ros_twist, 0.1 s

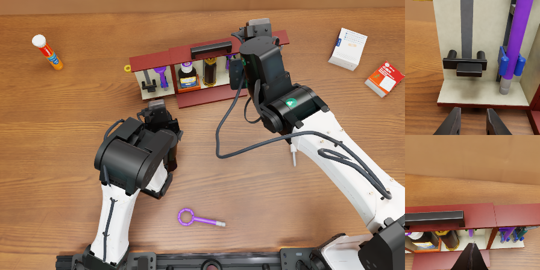R 436 -66 271, 83 11 -55, 13 -99 -1, 0. L 421 156 38, 96 18 -21, 18 -98 2, 21. Camera 31 36 919, 32 -1 -95, -3 -100 0

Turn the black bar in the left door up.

right_twist: {linear: {x: -0.164, y: -0.161, z: -0.067}, angular: {x: 0.03, y: -0.10, z: -0.08}}
right_gripper: {position: 0.000}
left_twist: {linear: {x: 0.000, y: 0.000, z: 0.000}, angular: {x: 0.00, y: 0.00, z: 0.00}}
left_gripper: {position: 0.020}
